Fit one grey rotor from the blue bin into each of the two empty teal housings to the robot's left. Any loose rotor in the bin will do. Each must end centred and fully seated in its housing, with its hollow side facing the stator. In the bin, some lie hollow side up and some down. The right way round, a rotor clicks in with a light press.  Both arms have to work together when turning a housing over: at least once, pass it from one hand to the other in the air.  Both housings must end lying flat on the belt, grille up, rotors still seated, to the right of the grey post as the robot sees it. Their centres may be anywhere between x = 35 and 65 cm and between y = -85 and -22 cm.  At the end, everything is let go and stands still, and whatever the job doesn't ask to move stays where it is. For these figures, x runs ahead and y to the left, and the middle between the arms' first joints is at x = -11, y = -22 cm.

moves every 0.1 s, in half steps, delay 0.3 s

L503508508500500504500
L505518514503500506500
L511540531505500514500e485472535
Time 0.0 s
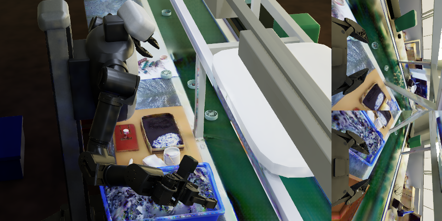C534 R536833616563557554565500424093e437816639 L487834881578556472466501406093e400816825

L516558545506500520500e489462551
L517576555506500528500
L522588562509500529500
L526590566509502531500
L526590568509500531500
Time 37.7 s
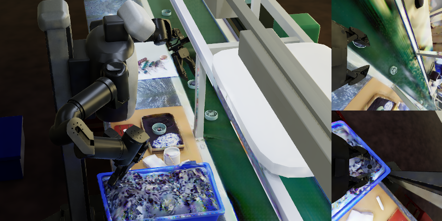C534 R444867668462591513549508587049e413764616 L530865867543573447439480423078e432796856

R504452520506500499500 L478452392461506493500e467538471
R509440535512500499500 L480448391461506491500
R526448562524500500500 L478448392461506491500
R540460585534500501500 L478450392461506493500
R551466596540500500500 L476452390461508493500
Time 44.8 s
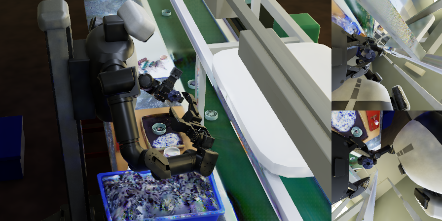C534 R507810739461483590557418510080e475815641 L506818755521461410416446504050e410821821

Re491508507 L474564547561510483500
Re489510507 L472566547561512484500
L472566545561512484500
L474564545561512484500
L472562545559512485500
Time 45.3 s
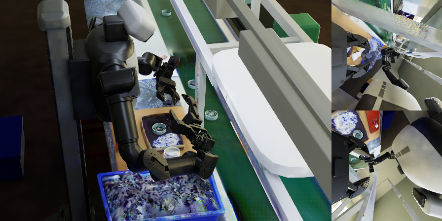C534 R506810737460484590557418510080e474814640 L499837767509513401409461486050e409810839

L470564545559512485500e487450537
L470566545559512485500
L470562541559512485500
L471556537553512487500
Re491508507 L468550529547512490500
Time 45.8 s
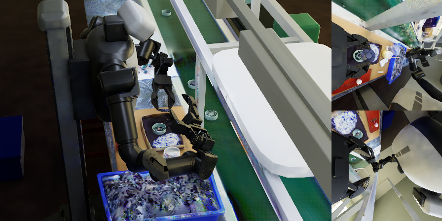C534 R507810737461484590557418510080e473814640 L493855780506563422403485480050e408797851

Re489510509 L476536518534508493500
L480520506518506496500
L492510501508504499500
L496502498
hold
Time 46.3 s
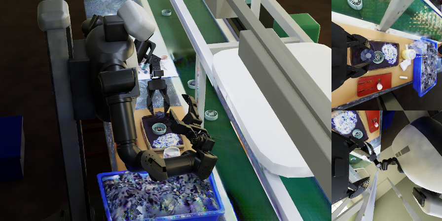C534 R507810737461483590557418510080e472815641 L488867788509586450401501484050e409788857

hold
hold
hold
hold
L501502488
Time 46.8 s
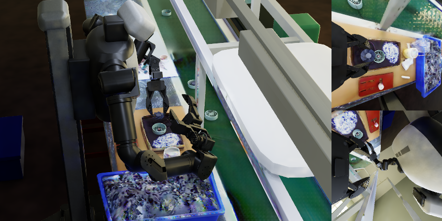C534 R507810737461483590557418510080e472815641 L487867788508587451401501485050e410788857

L502506478
L504512451
L506518433
L502518438
L500518454
L500520478
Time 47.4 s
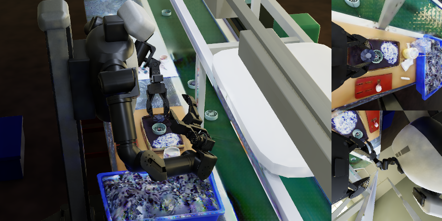C534 R507810737461483590557418510080e472816641 L489870781509587452401501484050e413793855

L499520490
L500512498
L502504498
hold
hold
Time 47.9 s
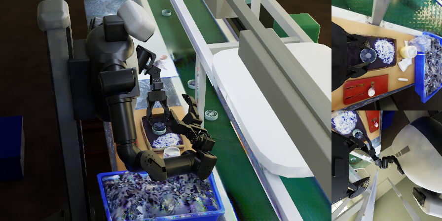C534 R507810737461483590557418510080e472816641 L488874775508587451401501485050e416799852

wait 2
L500500498500500500514
L500500498500500500512
L500494500500500500509
L500490500
L500482500
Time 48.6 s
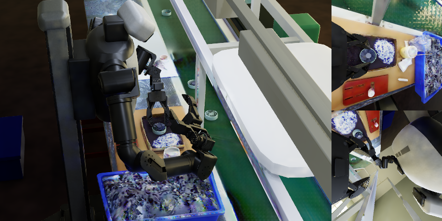C534 R507810737461483590557418510080e472816641 L489874775508587451401501485058e416800852

L500476502
L502474502
L502478502
L502488502
L502496502
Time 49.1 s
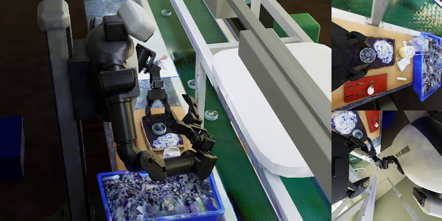C534 R507810737461483590557418510080e472816641 L488870775508587451401501485060e416799852

hold
hold
L499502506500500500460
L499504510500500500460
L499510510500498500460
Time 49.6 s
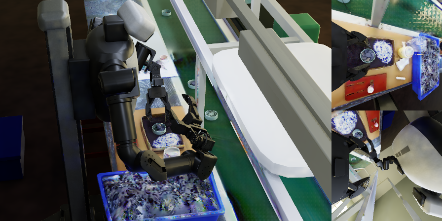C534 R507810737461483590557418510080e472816641 L489868775508587451401501485060e416799853

L501510506500498500466
L498512502500500500477
L500514500500500500489
L498518498
L500516498
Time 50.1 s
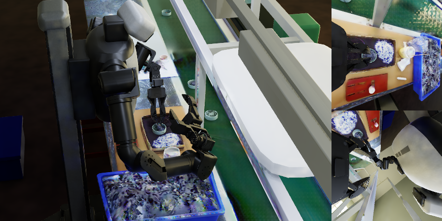C534 R507810737461483590557418510080e472816641 L489870776509587451401501485000e415798853

L500514498
L500514500
L500514500
L500514500
L498508498
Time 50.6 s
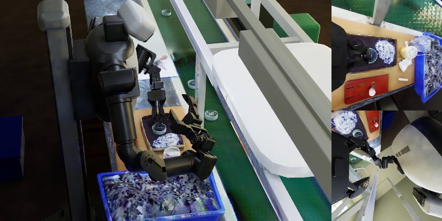C534 R507810737461483590557418510080e472816641 L488874776508587451401501485000e415799852

L498508502
L496498502
L496488502
L498482502
L500480500
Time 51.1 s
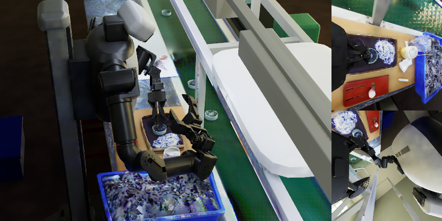C534 R507810737461483590557418510080e472816641 L489874776509586450401501485000e415799852

L500488502
L500494502
hold
hold
hold
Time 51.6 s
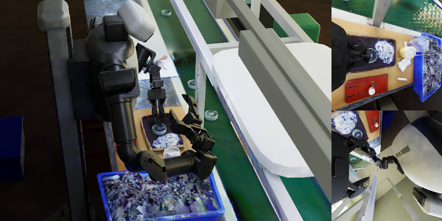C534 R507810737461483590557418510080e472816641 L489871776508587451401501485000e415798853

hold
L500490500500500500540
L500480500500500500540
L503480494500502500540
L505486488500502500540
L505492490500500500540
L501496494500500500532
L500498498500500500519
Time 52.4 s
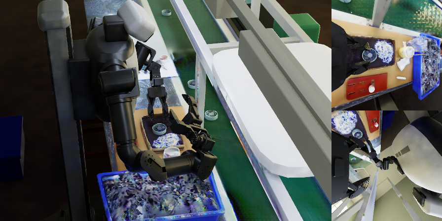C534 R507810737461483590557418510080e472816641 L489868775508587451401500485047e416798853

L500500498500502500508
hold
hold
hold
hold
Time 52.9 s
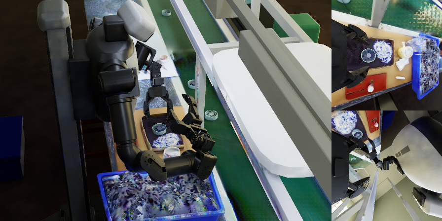C534 R507810737461483590557418510080e472816641 L489867775507587451401500486080e417799853

L500512500
L500526500
L500540500
L498548498
L496542498
L496532498
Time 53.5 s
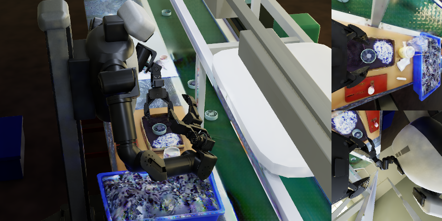C534 R507810737461483590557418510080e472816641 L489872775508587451401501486080e417800852

L498518500
L498506500
hold
hold
hold
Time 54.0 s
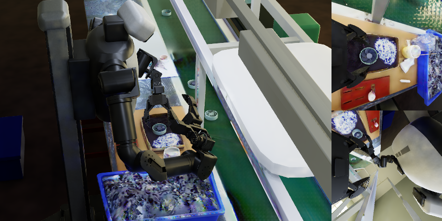C534 R507810737461483590557418510080e472816641 L489878775507587451401500486080e416801850

L500500498498498500474
L500500500498498500474
L502500500500500500479
L502500502500500500491
L500500500500500500491
L498500500500500500491
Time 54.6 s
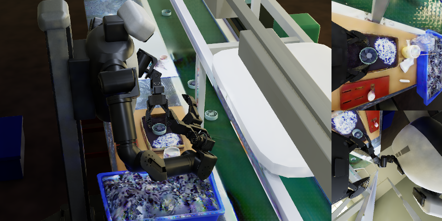C534 R507810737461483590557418510080e472816641 L489878775507587451401500486063e416801850

L500488500
L500474500
L504448496494498501490
L507430491486498503490
L516428482470494507490
L526432476457490508490
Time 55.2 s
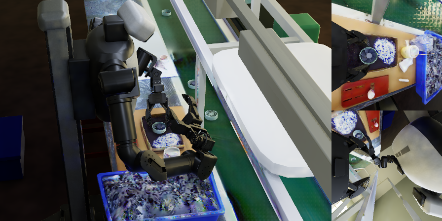C534 R507810737461483590557418510080e472816641 L488873774507586449401499485063e415801850

L530436475449486511490
L532436475447486513490
L532434473447486513490
L532434471447486511490
L529434469445488511490e493550440
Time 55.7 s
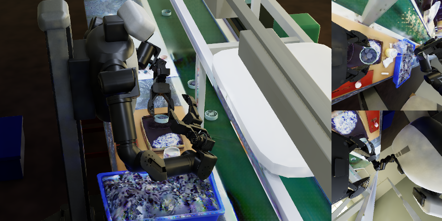C534 R507810737461483590557418510080e472816641 L492855766504560420403482482063e411804846

L527434469445488513490
L531432469445486513490
L529432469445488513490
L527432469445488513490
L527432467445488513490
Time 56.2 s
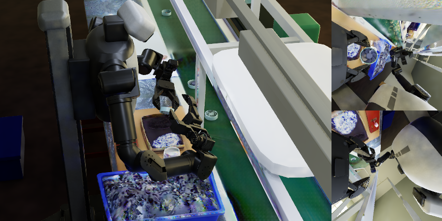C534 R507810737461483590557418510080e472816641 L499837757509514401409462486063e409815832

L525432468445488513490
L525432466445490513490
L521442470451490512490
L518450472457492512490
L510466481471494509490
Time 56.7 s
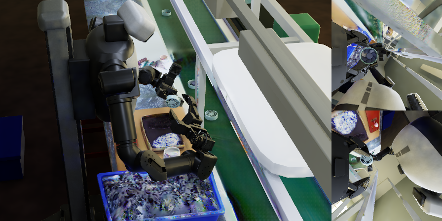C534 R507810737461483590557418510080e472816641 L506819749520467408415448500063e409823816

L507480487482496504490e500500496
L503492494492498501490e501498514
L497502494
hold
hold
